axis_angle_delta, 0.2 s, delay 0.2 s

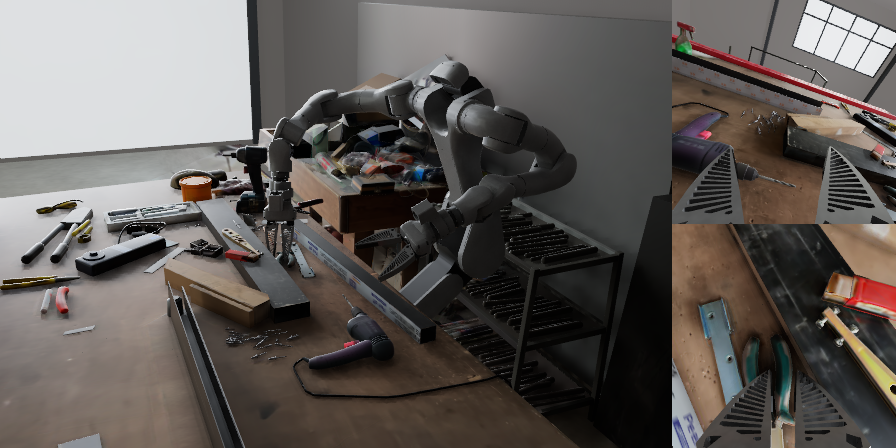R 482 -169 17, 12 26 -96, 90 -43 -1, 30. L 353 252 152, 93 -3 -37, 10 -94 32, 119. Camera 977 1679 822, -33 -88 -34, -94 35 0

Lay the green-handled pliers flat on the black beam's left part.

right position: 0.0 0.0 0.3; rotation: 0.28 -0.85 -0.44 0.2; gripper: 3.0
left gripper: 11.8
